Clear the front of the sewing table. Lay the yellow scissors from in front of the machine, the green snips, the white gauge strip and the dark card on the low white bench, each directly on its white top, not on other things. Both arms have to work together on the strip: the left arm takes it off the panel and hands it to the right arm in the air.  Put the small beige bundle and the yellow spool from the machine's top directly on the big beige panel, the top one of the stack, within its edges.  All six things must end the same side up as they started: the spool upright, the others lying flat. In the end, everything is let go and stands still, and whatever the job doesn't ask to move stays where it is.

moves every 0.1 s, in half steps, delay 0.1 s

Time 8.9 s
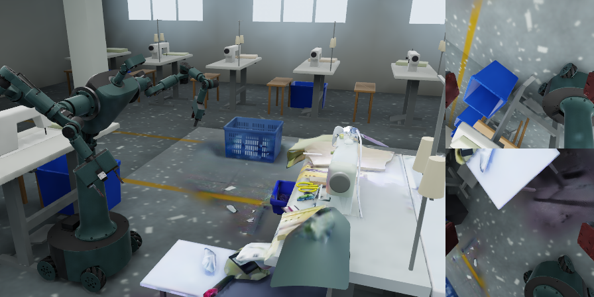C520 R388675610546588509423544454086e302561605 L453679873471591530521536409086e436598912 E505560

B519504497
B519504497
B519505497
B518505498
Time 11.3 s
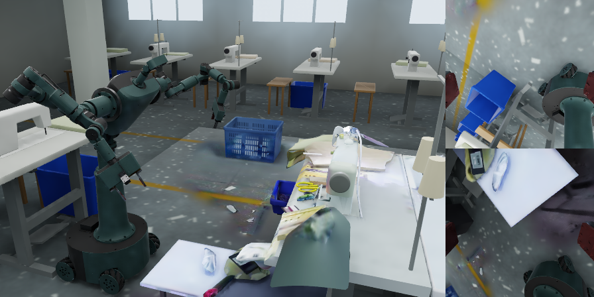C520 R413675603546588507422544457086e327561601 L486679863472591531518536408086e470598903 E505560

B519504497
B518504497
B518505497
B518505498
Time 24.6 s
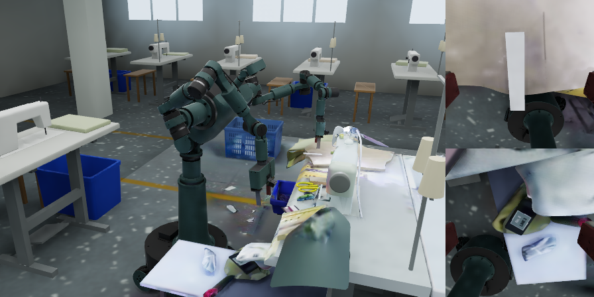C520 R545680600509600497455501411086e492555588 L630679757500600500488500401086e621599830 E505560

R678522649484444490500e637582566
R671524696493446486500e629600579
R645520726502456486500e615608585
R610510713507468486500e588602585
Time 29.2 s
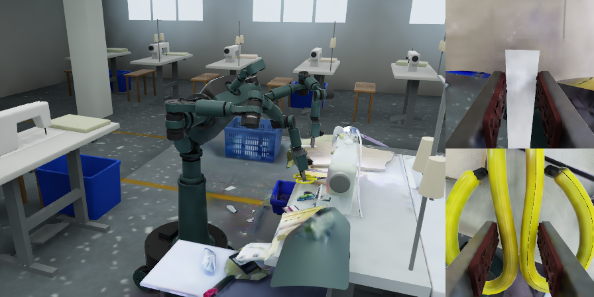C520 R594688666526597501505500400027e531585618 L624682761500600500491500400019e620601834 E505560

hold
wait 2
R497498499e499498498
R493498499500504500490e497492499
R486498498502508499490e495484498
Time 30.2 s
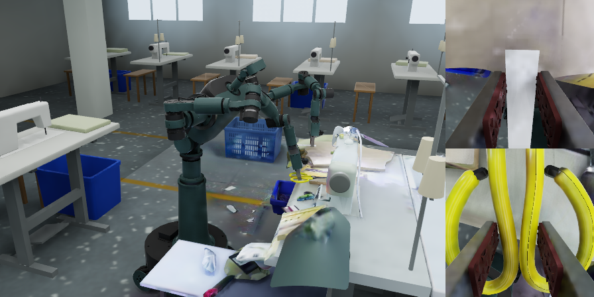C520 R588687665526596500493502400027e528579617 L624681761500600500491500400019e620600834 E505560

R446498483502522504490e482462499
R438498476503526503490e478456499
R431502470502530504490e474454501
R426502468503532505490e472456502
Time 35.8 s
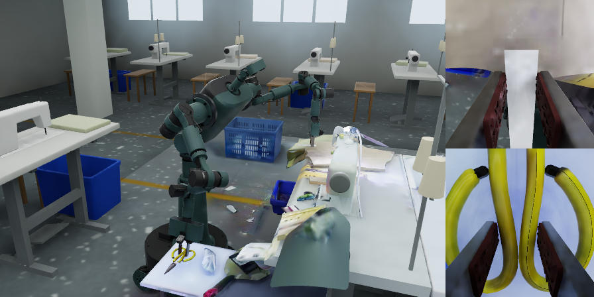C520 R457755611488596476410500544027e494646572 L624681761500600500491500400019e620600834 E505560

R499526503
R501524502
R500522500
R498522501
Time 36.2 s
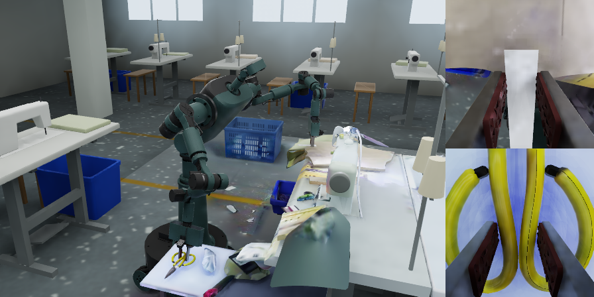C520 R457760611488596476410500544027e494648573 L624681761500600500491500400019e620600834 E505560

R498520501
R500514500
R500506500500500500515
R500502500500500500515
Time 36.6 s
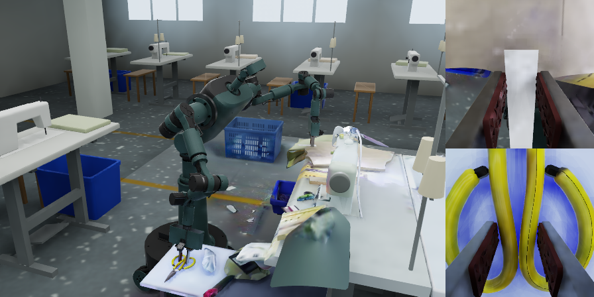C520 R457763611488596476410500544030e493650574 L624681761500600500491500400019e620600834 E505560

R498500501500500500507
hold
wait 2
R501488502
R500476500
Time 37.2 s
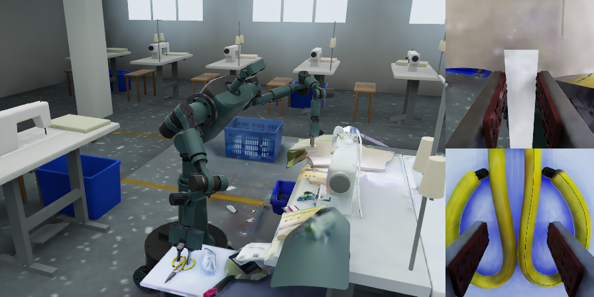C520 R457763611488597477410499544041e493650574 L624681761500600500491500400019e620600834 E505560

R500486500
R500486500
R500476500
R502472499
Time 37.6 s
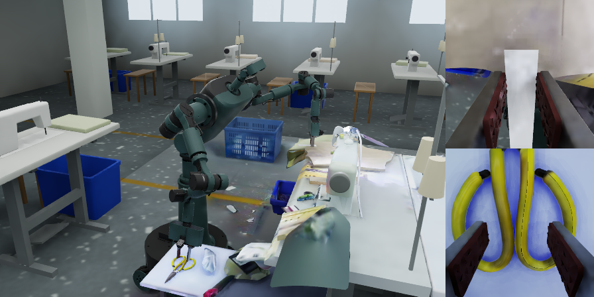C520 R457759612488597477410499544041e494649574 L624681761500600500491500400019e620600834 E505560

R502482499
R500482500
R500474500
R500472500
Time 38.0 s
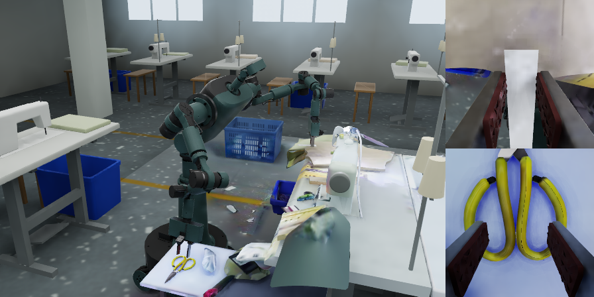C520 R457753612488597477411499545041e494645572 L624681761500600500491500400019e620600834 E505560

R499472498
R499486498
hold
hold
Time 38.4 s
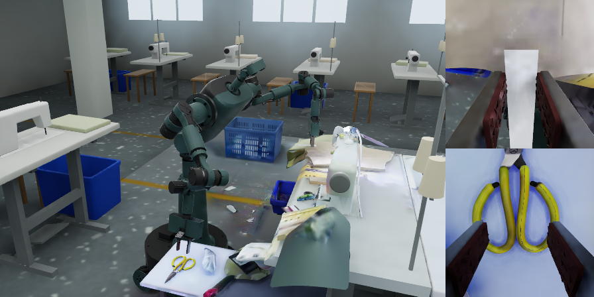C520 R457750612488597477411499545041e494643571 L624681761500600500491500400019e620600833 E505560

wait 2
L500500496e502498495
L498500486500496500490e505496487
L495498474500492500490e508492474
L490496460500488500490e511486462
L485494448500486500490e513482448
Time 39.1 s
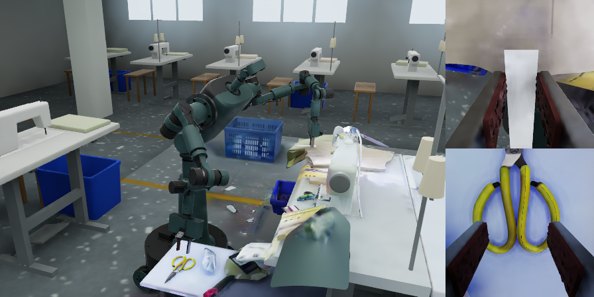C520 R457750612488597477410499544041e494643571 L622681757500600500495500400019e621599829 E505560

L480494437499484503490e513480437
L474494428499480503490e510478427
L468494420500478500490e507476415
L460494413500476500490e502474404
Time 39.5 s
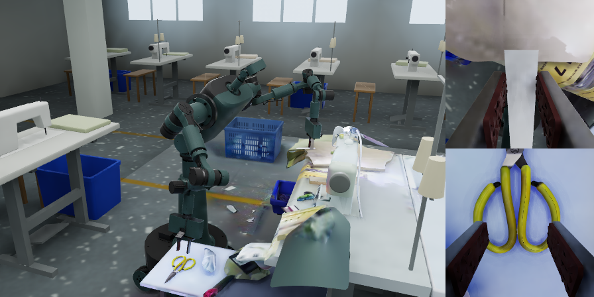C520 R457750612488597477410499544041e494643571 L618679743499600499511500401019e623595816 E505560

L452496410500474500490e497472398
L445500409503472501490e488474393
L438502408503472501490e480476390
L426506406500470500490e471478390
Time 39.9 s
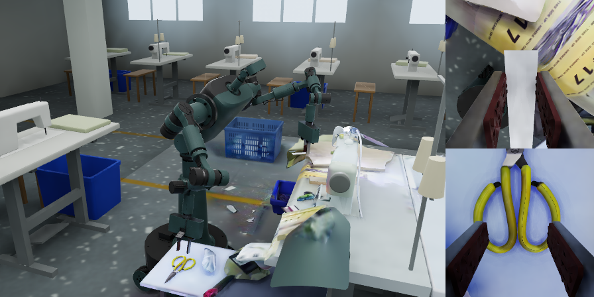C520 R457750612488597477410499544041e494643571 L607679724498600500532501405018e622589794 E505560

L419508410500470500490e463480391
L415510416502470499490e455484393
L411514422502470499490e448488396
L407518426502470499490e441490401
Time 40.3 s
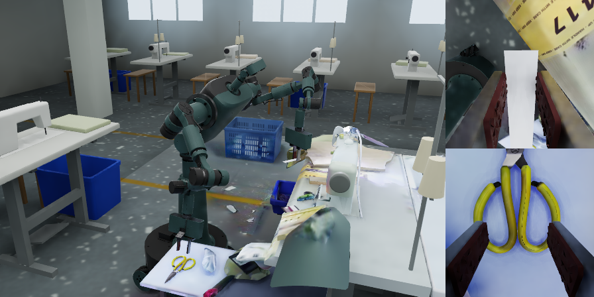C520 R457750612488597477410499544041e494643571 L590681705498600500555501417018e614585771 E505560

L406522435502470499490e438494409
L406524444500472500490e436498419
L407524450499474498490e435500426
L413526459501476497490e434504433
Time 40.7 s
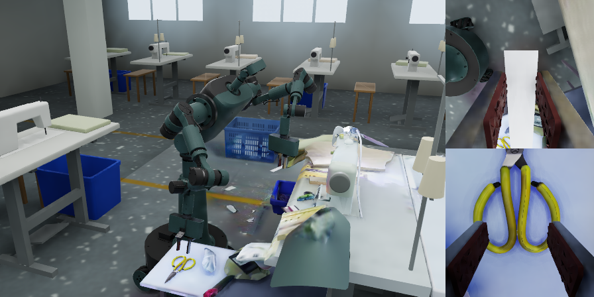C520 R457750612488597477410499544041e494643571 L570685692499600500573501432018e601584752 E505560

L419526467502480499490e438506443
L426524473500480500490e443506453
L438522480500484500490e452506463
L450518488500488500490e461506472
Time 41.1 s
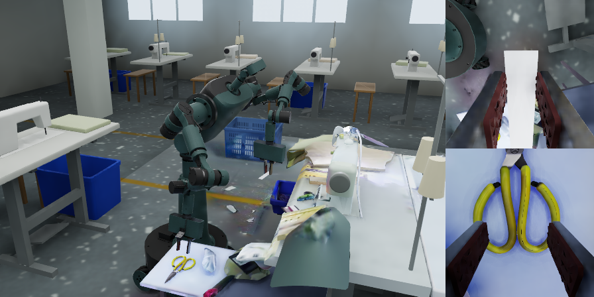C520 R457750612488597477410499544041e494643571 L553690685499600501584501445018e589585741 E505560

L465512492500490500490e472504482
L480508494e483504488
L492502497e493502494
hold
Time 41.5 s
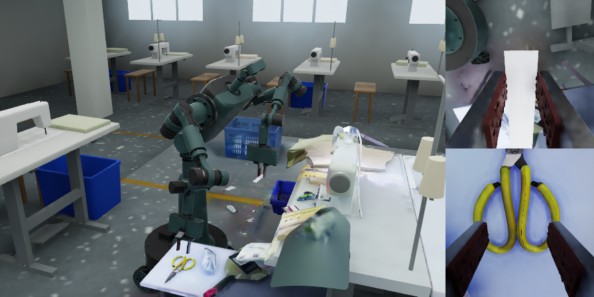C520 R457750612488597477410499544041e494643571 L547693683499600501587501450018e583586737 E505560

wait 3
R516498506502502499500e506492499
R559490519505508497500e521468497
R614476538514514491500e536436497
R662454559522516485500e546408499
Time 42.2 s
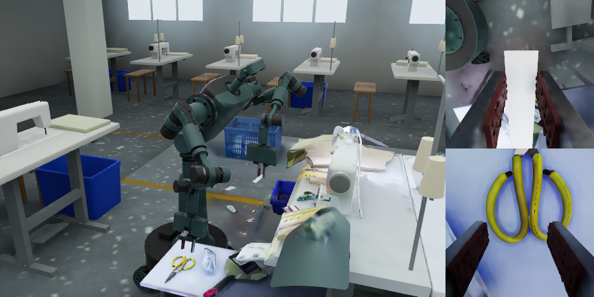C520 R465748614489597481412499548041e497637570 L547693683499600501586501450018e583586737 E505560

R697424583528514480500e547386502
R711388607537512476500e541370507
R713352626544506471500e530356513
R689326637544500471500e518358520
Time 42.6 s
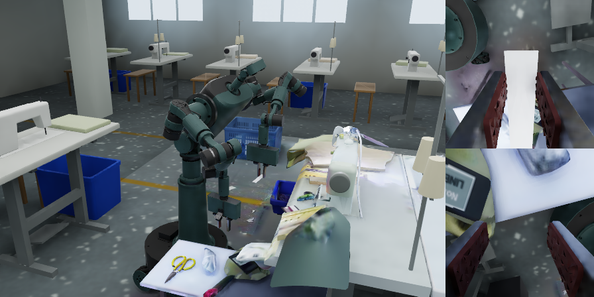C520 R507729635503600506417499556041e505613571 L547693683499600501586501450018e583586737 E505560

R648316639542492472500e507370525
R606326625537490474500e497386526
R568360599528490480500e490414522
R531414558516492488500e492450512
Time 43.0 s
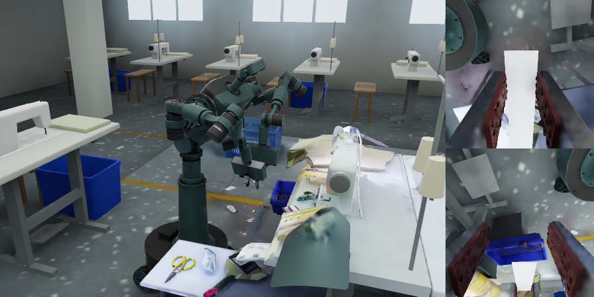C520 R538688665521590538414499550041e507587576 L547693683499600501587501450018e583586737 E505560

R512468521505496496500e496482506
R503496503
hold
hold
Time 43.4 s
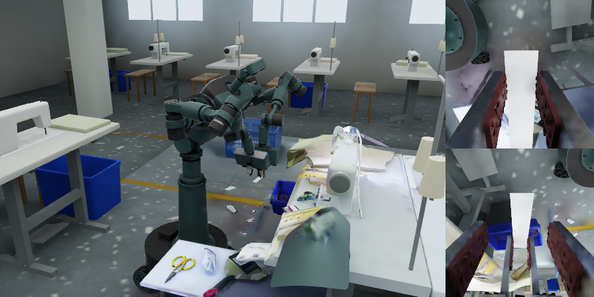C520 R539684668522589541413500549041e507582577 L547693683499600501587501450018e583586737 E505560

hold
L498490496
L496478491
L497476488
L499484494
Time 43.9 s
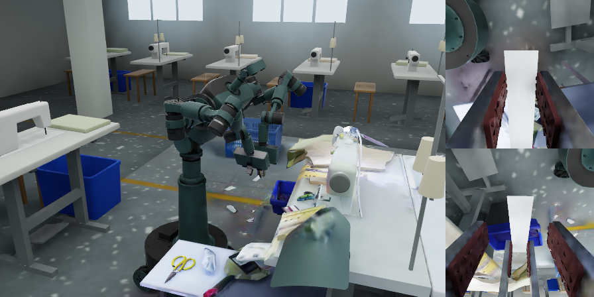C520 R539684668522589541413500549041e507582577 L547690682499600501587501450018e582585737 E505560

L497484495
L493478490
L496484491
L497486493
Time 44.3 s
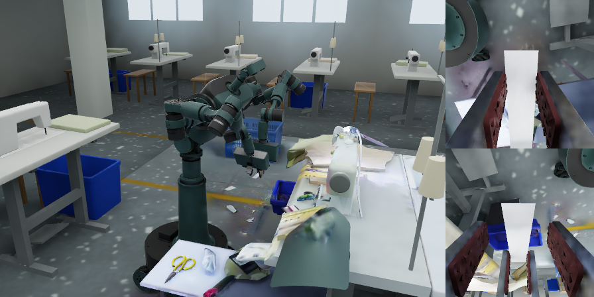C520 R539684668522589540413500549041e507582577 L546686680499600500587501450018e581584737 E505560

L495484494
L497492497
hold
hold
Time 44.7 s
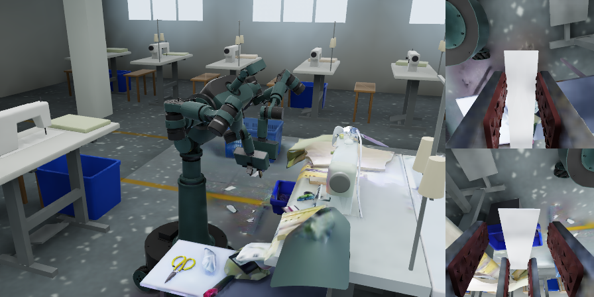C520 R539684668522589540413500549041e507582577 L545683679499600500587501450018e581583737 E505560

hold
R500500500500500500468
R500500500500500500468
R498500501500500500483
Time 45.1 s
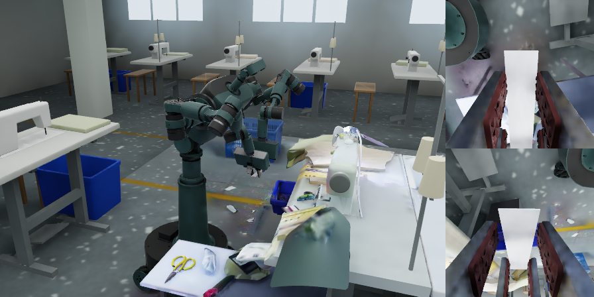C520 R539684668522589541413500549023e507582577 L545683679499600500587501451018e581583737 E505560

R500500500500500500491
R500500500500500500491
R500500500500500500491
hold
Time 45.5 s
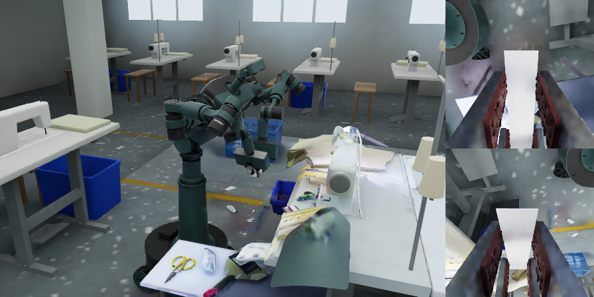C520 R539684668522589541413500549018e507582577 L545683679499600500587501451018e581583737 E505560

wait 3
L500500500500500500517
L502500499500500500517
L500500500500498500508
hold
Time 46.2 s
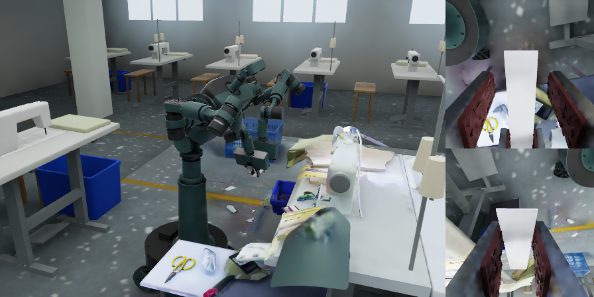C520 R539684668522589541413500549018e507582577 L545683679499600500587501450035e581583737 E505560

hold
hold
L503488503
L505478506
L504482505
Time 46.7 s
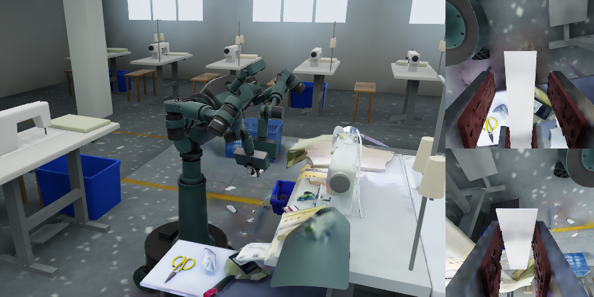C520 R539684668522589541413500549018e507582577 L546681679500600500587501450035e581582738 E505560

L504482509500500500535
L506478513500500500535
L508476512500500500520
L508476512
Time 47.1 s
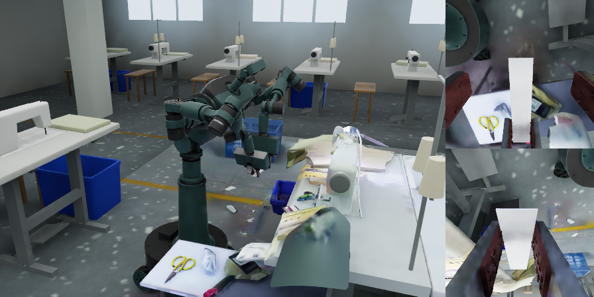C520 R539684668522589541413500549018e507582577 L547678681499600500587501450069e582579740 E505560

L507482510
L504494505
hold
hold
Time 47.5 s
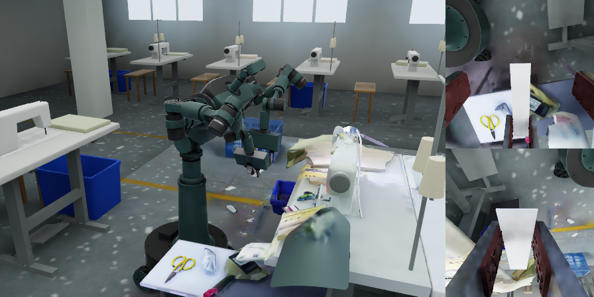C520 R539684668522589541413500549018e506582577 L548675683499600500587501450070e584577742 E505560

hold
R499504498e498504496
R494514492501498502490e497508493
R488528484503498505490e495512489
R484542474503496507490e493520485
R479554468504494509490e489526481
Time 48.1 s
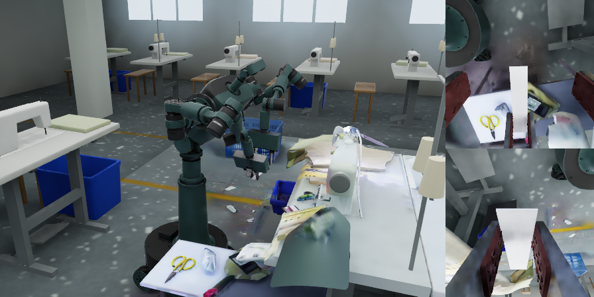C520 R537688666520589542412497547018e506584576 L548675683499600500587501450070e584577742 E505560

R471564461506496513490e488532479
R462572456506494513490e485534476
R454580448508494512490e481538473
R445582444509496511490e477540473
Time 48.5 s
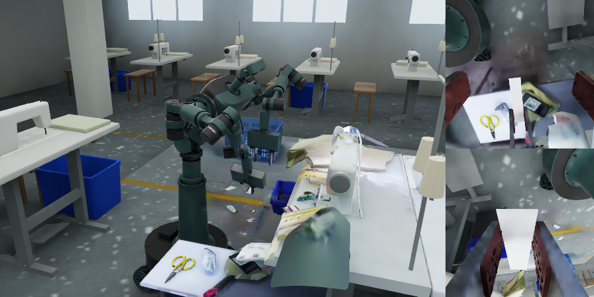C520 R529705656509588547410487541019e502592570 L548675683499600500587501450070e584577742 E505560

R437586439510496508490e473544471
R428588434510498507490e469546470
R420586431509498505490e466546474
R408584425510496502490e464546475
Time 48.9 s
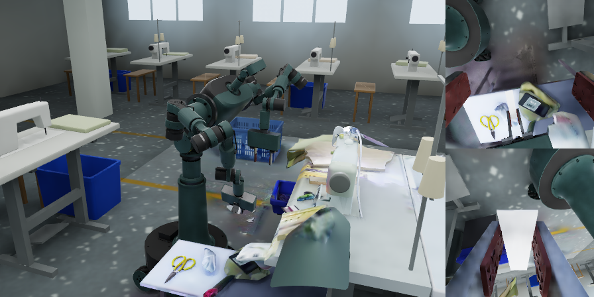C520 R516721643504585553409481537019e497601565 L548675683499600500587501450070e584577742 E505560

R400580423508502503490e463542477
R393576421504498498490e459544477
R389568421502500495490e455542479
R381558418499500494490e454538482
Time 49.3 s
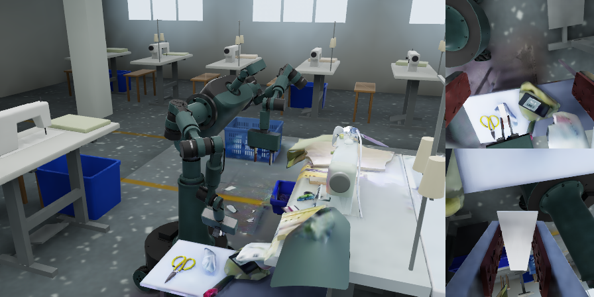C520 R495738627504582557408481534018e488610560 L548675683499600500587501450070e584577742 E505560

R376550418497498493490e452534482
R375540421494494492490e451532485
R378528426492494493490e453526489
R381518429492494493490e456524490
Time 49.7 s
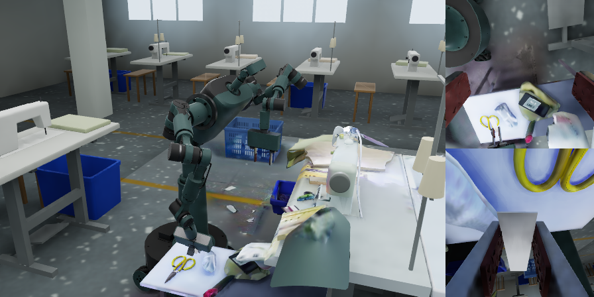C520 R469748609507583555406488531018e478617556 L548675683499600500587501450070e584577742 E505560

R390510434491492491490e456520491
R395504440490492492490e460518494
R409498450490492493490e467514495
R423496456493492494490e470510496
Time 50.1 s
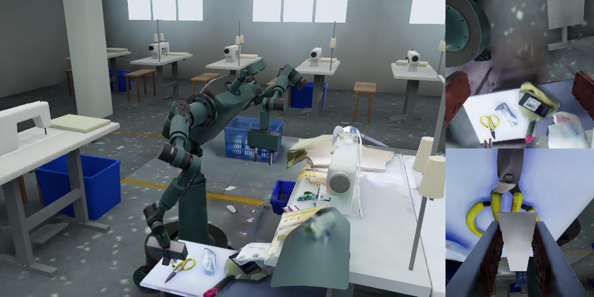C520 R446750595510587549403496525018e469622554 L548675683499600500587501450070e584577742 E505560

R440494466494494496490e477508497
R457494478495494498490e484504499
R476496487e491502500
R491498495e496502500
